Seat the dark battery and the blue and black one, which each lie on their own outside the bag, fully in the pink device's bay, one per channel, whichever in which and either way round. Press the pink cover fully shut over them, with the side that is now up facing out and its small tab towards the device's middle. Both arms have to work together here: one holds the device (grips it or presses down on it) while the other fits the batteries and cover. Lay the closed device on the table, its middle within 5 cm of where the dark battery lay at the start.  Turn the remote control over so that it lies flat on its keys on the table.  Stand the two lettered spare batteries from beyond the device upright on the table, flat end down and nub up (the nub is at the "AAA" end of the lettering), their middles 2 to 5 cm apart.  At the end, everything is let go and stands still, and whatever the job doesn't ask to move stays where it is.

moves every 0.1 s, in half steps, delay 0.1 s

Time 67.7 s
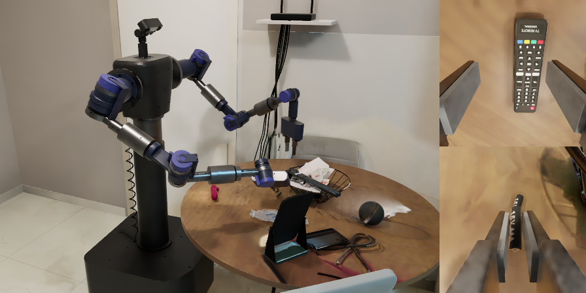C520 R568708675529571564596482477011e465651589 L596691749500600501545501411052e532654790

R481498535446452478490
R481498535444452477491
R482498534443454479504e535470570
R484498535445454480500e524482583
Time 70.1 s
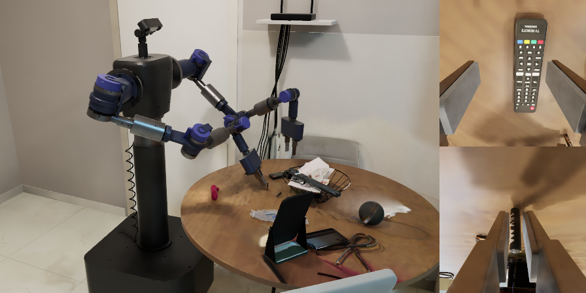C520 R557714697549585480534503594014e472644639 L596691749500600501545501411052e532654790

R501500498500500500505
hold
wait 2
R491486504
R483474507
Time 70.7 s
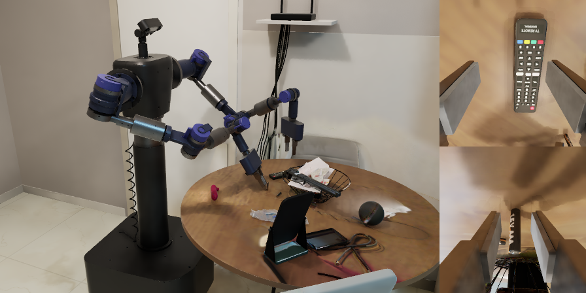C520 R556714697549585479534503594024e472644639 L596691749500600501545501411052e532654790

R475446509502502501500
R468422513e486512509
R488444496524524506500e478526502
R505480482546548511500
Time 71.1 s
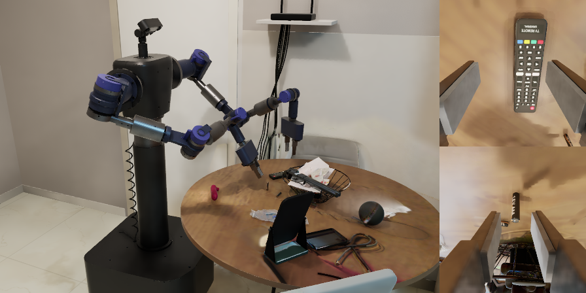C520 R552702699547586481538499593024e472645638 L596691749500600501545501411052e532654790

R516500470550552513500
R519506469552552514500
R519508467552554514500
R519508467552554514500e475532471
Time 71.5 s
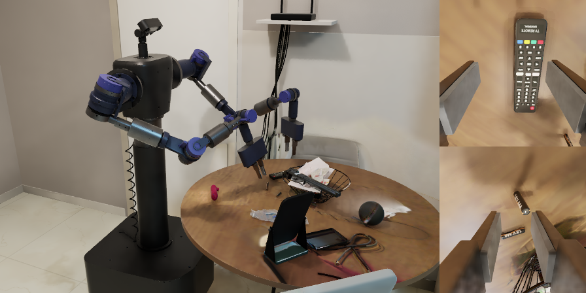C520 R554701694535594499570474566024e469650633 L596691749500600501545501411052e532654790

R521508468552552514500e471536473
R520510470553554512500
R519508469553554512500
R519508469552552514500
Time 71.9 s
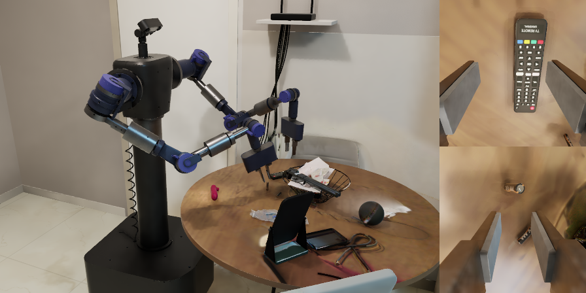C520 R559703688531592523591464520024e463657628 L596691749500600501545501411052e532654790

R521508468552552514500
R521508468552554514500
R519508467552554514500
R519508469553552512500
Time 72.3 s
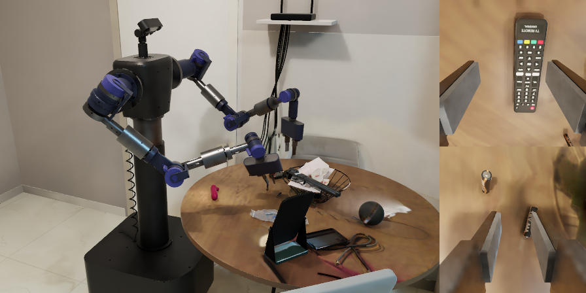C520 R564704681537580547591478464024e454665624 L596691749500600501545501411052e532654790

R519512472546548511500
R517514475544546512500
R515522492526526507500
R511532508506506501500
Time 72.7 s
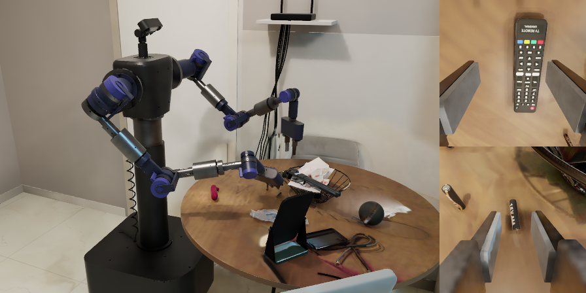C520 R568707676547569555577498436024e446670624 L596691749500600501545501411052e532654790

R506520510
R503504504
hold
hold
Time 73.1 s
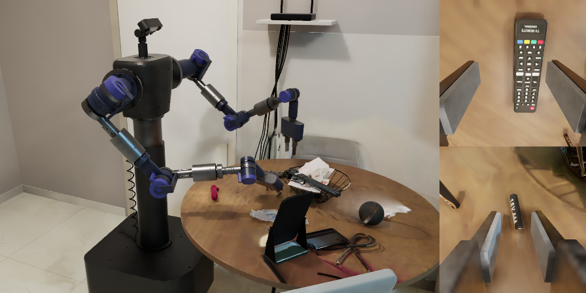C520 R568710677548568556576499435024e445671625 L596691749500600501545501411052e532654790

R508504506504500497508
R514508512508502493508
R521518520511502492500
R525528526514502491500
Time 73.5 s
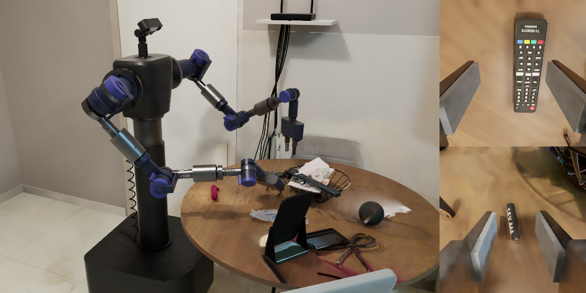C520 R572710679551564558576498435032e445671626 L596691749500600501545501411052e532654790

R515524519507502495500
R507516508
R504510505
R503506504
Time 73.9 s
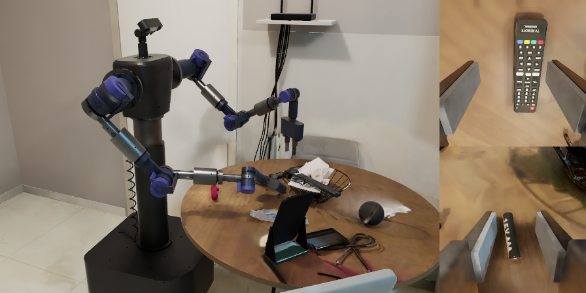C520 R574715682553560560575499434032e445670628 L596691749500600501545501411052e532654790

R501504503
hold
hold
hold
R500500500500500500475 L497510494500500500518
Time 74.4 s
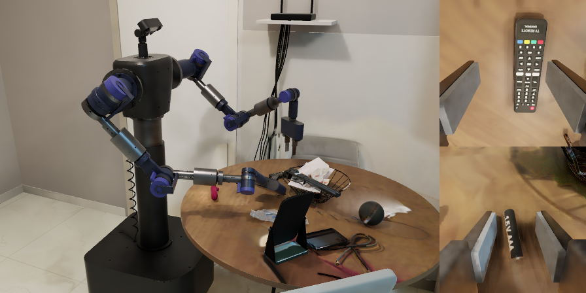C520 R574716682553560560575499434032e445670628 L596691749500600501545501411052e532655790

R498500499500500500475 L495520488500500500518
R500500500500500500491 L491538479
L488554471
L488546476
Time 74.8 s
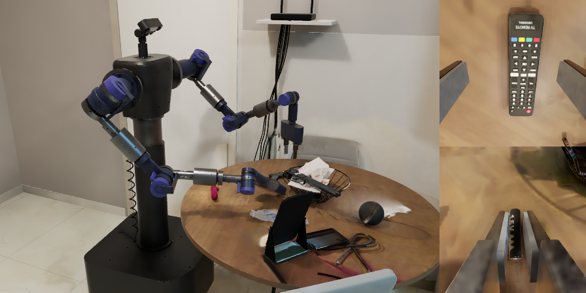C520 R574716682553560560575499434011e445670628 L595698745500600500545500411071e530656789

L492530485
L497514492
L499504497
hold
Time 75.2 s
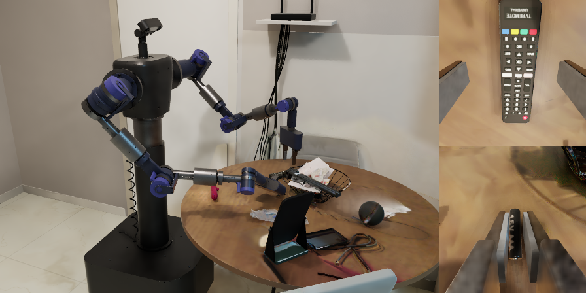C520 R574716682553560560575499434011e445670628 L594701743500600501545501411071e528657788

hold
R495488493 L499510497
R490476488 L498520495
R480454483492494498490 L497542492500502500500
R469438477484488496490 L498558487500504500500
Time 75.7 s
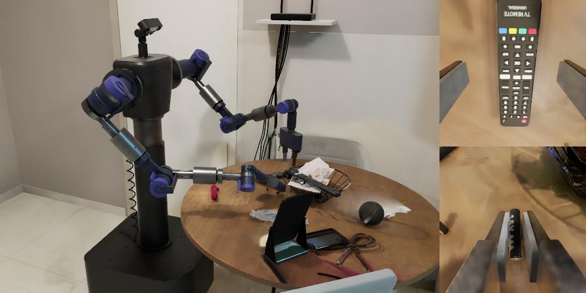C520 R573711682553560560576498435011e445670627 L594705742500600500545500411071e528658788

R471460491467472489504 L497556492
R475486509451460486500 L497548496
R476494515447456486490 L497532501
R478490516447456486490 L499518502
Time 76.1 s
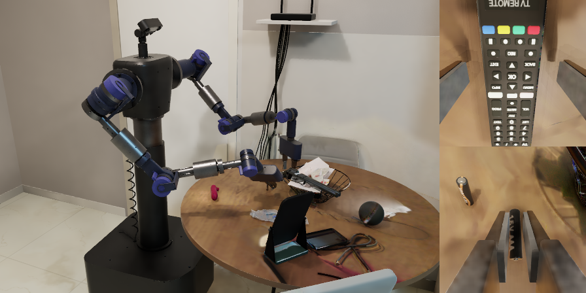C520 R566706681544572553588478457011e447670623 L594715741500600501544501410071e525660789

R479492514447456486504 L500508500
R478490516446454483500
R478494516446456483490
R478498516447456486490
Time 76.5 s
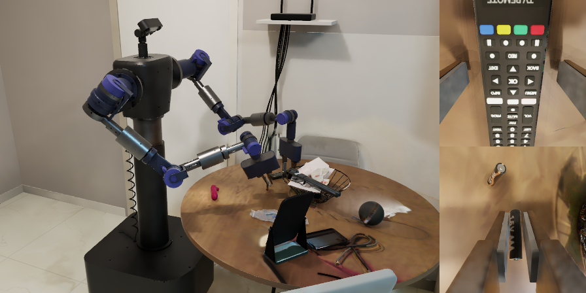C520 R561705684539585535591458501011e455665622 L594717741500600501544500410071e525660789

R479502518447456486504
R479504518448456484500
R477510517447456486490
R478512516447456486490
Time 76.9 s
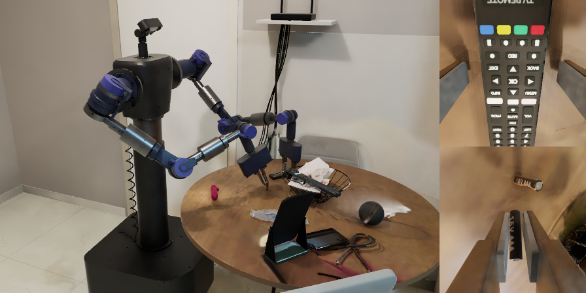C520 R556706687540591512578459547011e460661625 L594717741500600501544500410071e525660789

R479512518448456484504
R479512518448456484500
R479512518448456484490
R480512517449458485490
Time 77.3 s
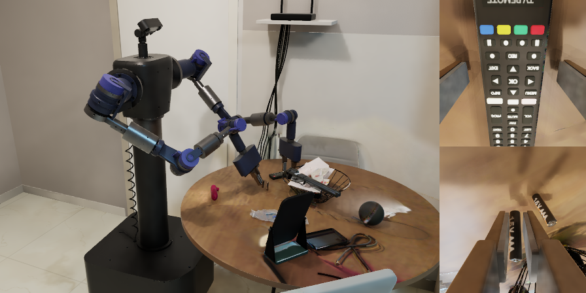C520 R551709691550586492552478583011e462659628 L594717741500600501544500410071e525660789

R486524513466472491504
R492536507482486495500e476518519
R496530503492494498490e471522516
R496524503
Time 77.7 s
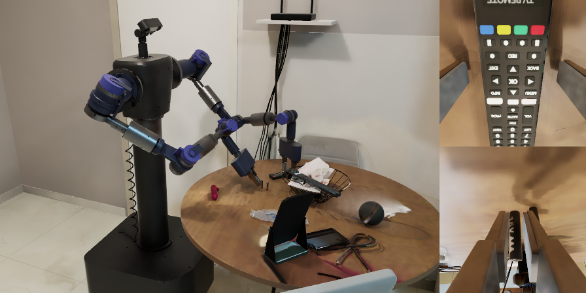C520 R550713693558580483535494594011e461660631 L594717741500600501544500410071e525660789

R499514502500500500504
R500510500
R500504500500500500490
Re492506503
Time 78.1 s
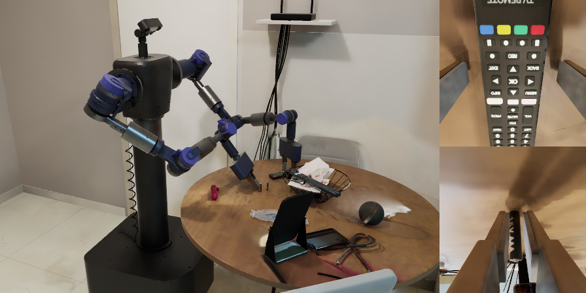C520 R549716693558580483534495594010e458662633 L594717741500600501544501410071e525660789

R501502498500500500504e492506503
hold
R500500500500500500490
hold
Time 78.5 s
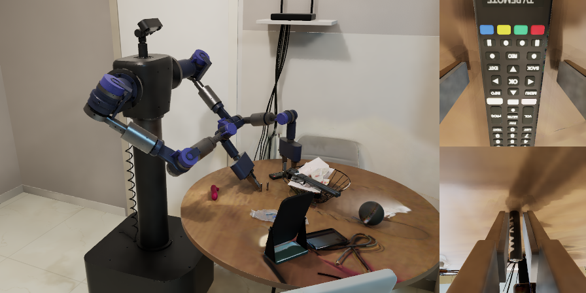C520 R550716693558579483534495594010e458662633 L594717741500600501544501410071e525660789

R498502499500500500504 L500502500
R500502500
R500504500500500500490 L500504500
L500504500
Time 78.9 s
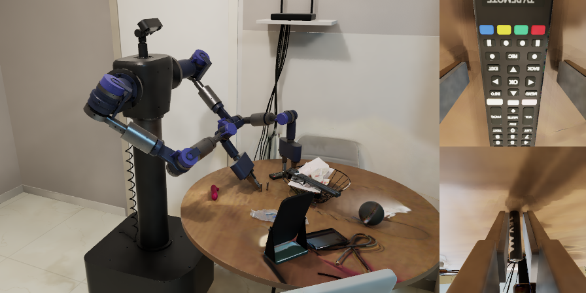C520 R550716693558579483534495594010e458662633 L594717741500600501544500410071e525660789

R500502500500500500504
R501502498
R498502499500500500490
hold
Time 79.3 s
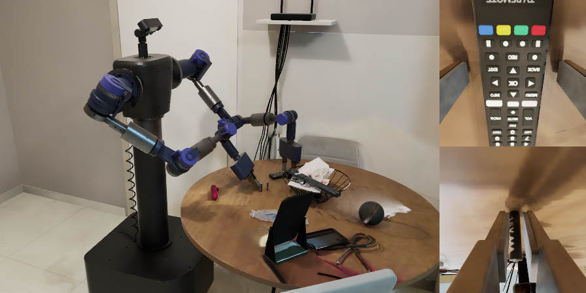C520 R550716693559579483534495594011e458662633 L594717741500600501544500410071e525661789

R500500500500500500504
hold
R500502500500500500540 L500500500500502500465
R500500500500500500540 L500500500500502500466
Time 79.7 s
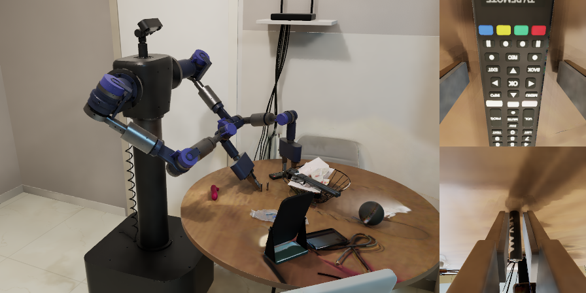C520 R550716693559579483534495594019e457662633 L594717741500600501543501410062e525661789

R500500500500500500540 L500500500500500500483
R500500500500500500522 L500500500500500500489
R500500500500500500508 L500500500500500500490
L500500500500500500490
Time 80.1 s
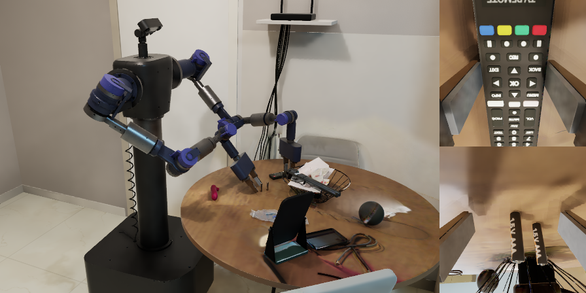C520 R550716693559579483534495594069e457662633 L594717741500600501543501410047e525661789

hold
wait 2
R492488503 L498486499
R482476504 L497470501
R470450509 L490434502497500501490
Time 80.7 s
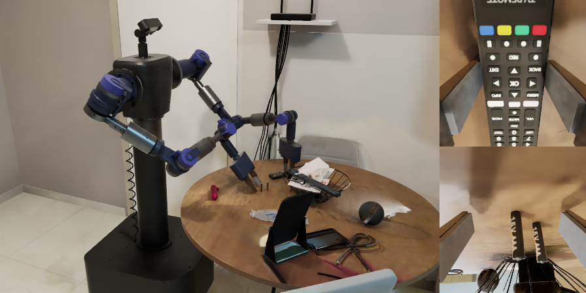C520 R548715693558579483534495594070e457662633 L593717741500600501543501410047e525660789

R462428512 L482406500495500502490
R468422510523508503500 L467412481475500509490
R474422507546516506500 L454428462457500518490
R480430499557520507500 L447448454448498522490
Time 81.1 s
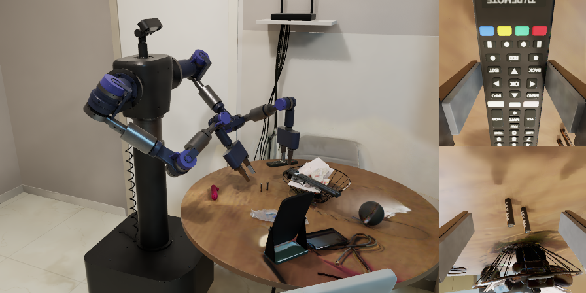C520 R541700697557582491537484591070e456663632 L588699738495599488544491410047e525660788

R482438500562520510500 L443462450445498523490
R483440498562520510500 L443470450444500525490
R482438500562520508500 L444468448442500524490
R484438501562520508500 L443466450442500524490
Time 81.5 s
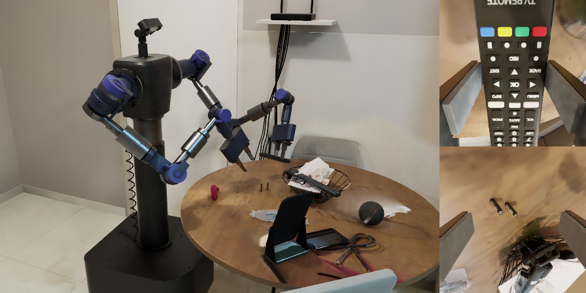C520 R537686697552583521552450569070e450668625 L577691728479584450548464420047e519665788

R484438501562520510500e449530480 L443466450442500524490
R482438500562520510500e443530488 L443466450442498524490
R482438500562520508500 L442466451444498525490e444530502
R481438501563520508500 L442466451444500525490e444528504
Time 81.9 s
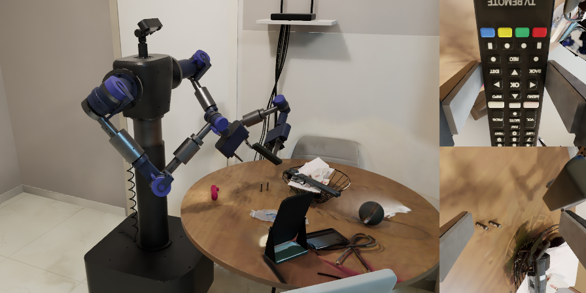C520 R533670698553566553564428526070e437676623 L563682716466546418558441444047e506671786

R481438501562520510500 L445468453442500524490
R484442501556518509500 L447468454448498522490
R486446501553516507500 L452470459452498522490
R491464500537512506500 L466478471465500515490e467512503
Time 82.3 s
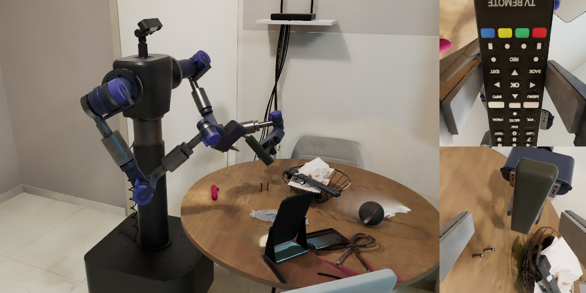C520 R530658698558543569569429486070e423681627 L552675706463505407568433469047e496675785

R493480501523508503500 L479488484479500509490e482512518
R496492500511504501500 L489496494491500504490
Re501502489
Re507500488
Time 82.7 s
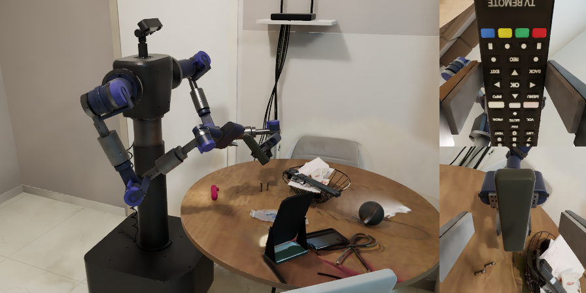C520 R529655698560537571570432476070e416682630 L549674704463494407571434475047e492677785

hold
hold
hold
R511508506497500501500
R522514509
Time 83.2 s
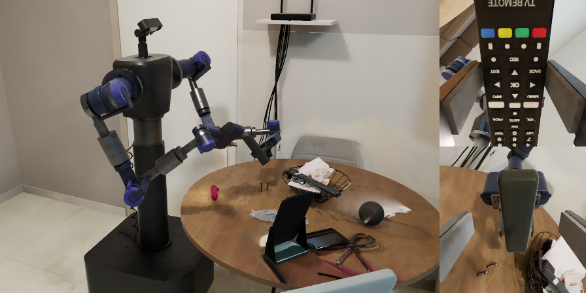C520 R529656698560537571570433476070e417682629 L549674704463494407571434475047e492677785

R536526517495500502500
R547534522491500504500
R546530533495500502500e540488501
R542526540e531490501
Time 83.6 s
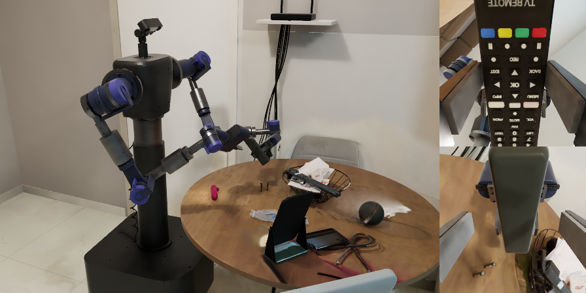C520 R538662703559541569571433479070e422681630 L549674704463494407571434475047e492677785

R529520531
R518510521
R508504511
Re508498493
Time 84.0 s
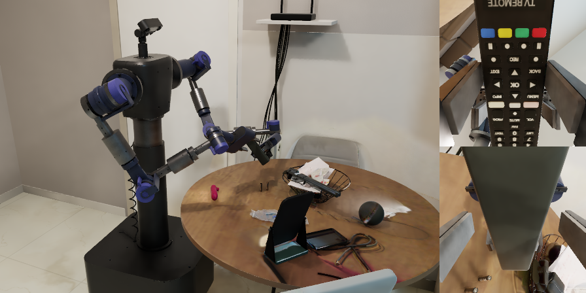C520 R542665708559541569571433479070e425680631 L549674704463494407571434475047e492677785

Re506500492
hold
hold
hold
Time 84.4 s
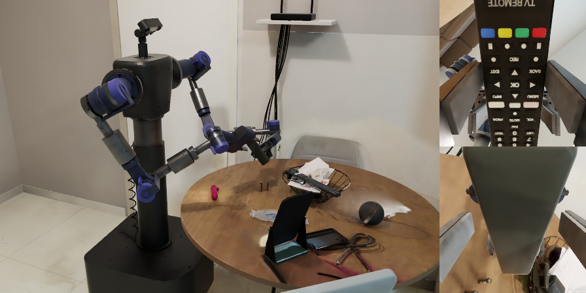C520 R542665709559541569571433479070e426679630 L549674704463494407571434475047e492677785

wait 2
R500500500499500502466
R500502500499500502466
R500500500500500500483
R500500500500500500490
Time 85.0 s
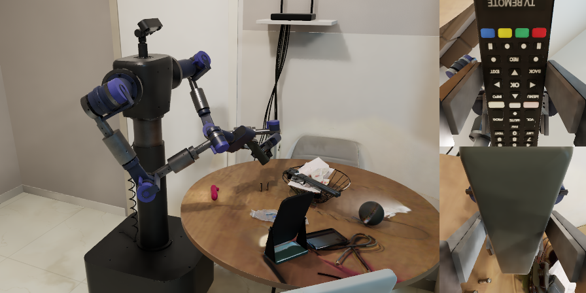C520 R542665709559541569572433479047e426679630 L549674704463494407571434475047e492677785

R500500500500500500490
R500500500500500500490
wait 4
L502500501500500500524
L502500501500500500524
L500500500500500500511
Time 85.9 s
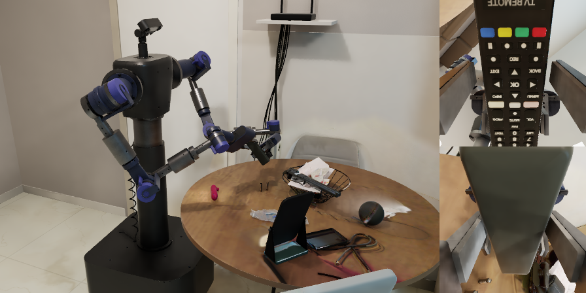C520 R542665709559542569572433479047e426679630 L549674704463494407571434475065e492677785

hold
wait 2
L505500512
L509502525
L523504555502502496500
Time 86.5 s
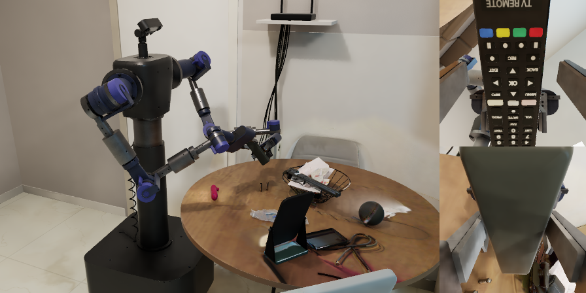C520 R542665709559542569572433479047e427679630 L551674706463494407571434476071e495677788

L535506579505502494500e540508562
R497506501492494498490e517498477 L539508577522510480500e565498566
R495512502486490497490e528494467 L535510563536518465500
R492522503468478492490 L534506552543522457500
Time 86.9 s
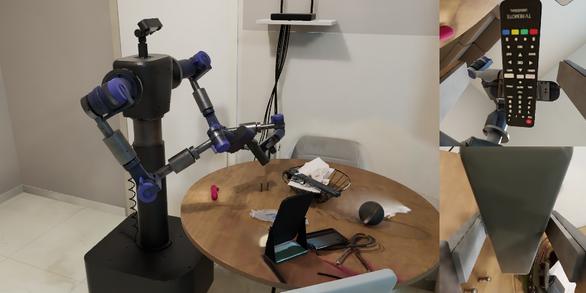C520 R542666709557544569572432483047e429679628 L556676720457508410562430464071e503677796

R488532505455468487490 L532506546544522455500
R489534503447464486490 L531506544544522455500
R486540504442460485490 L531506544544522455500
R486540506440460484490 L533504545544524455500
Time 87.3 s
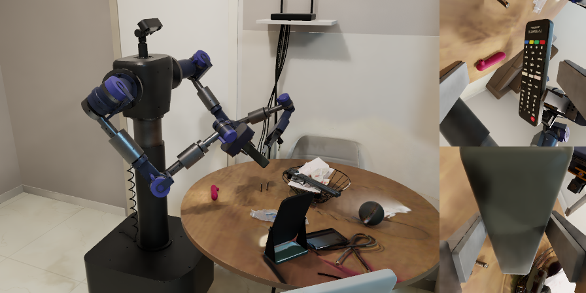C520 R538674710544565562562428531047e444672621 L563678731454555430527434430071e521668802

R486540506440460484490 L533504545546524456500
R486538506440458484490 L533504545546522456500
R486538504441460483490 L533504545544522455500
R486538506441460483490 L533504545544524455500
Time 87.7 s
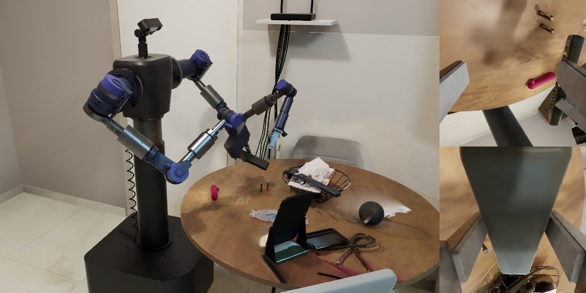C520 R535683710537582543542443571047e457663620 L569679739465584458498454411071e530661803

R485540508440460484490 L535502545544524455500
R493556512447464486490 L530502541542520459500
R498574517452466488490 L528502537537518463500
R502594522460474490490e489502555 L520502526525512475500
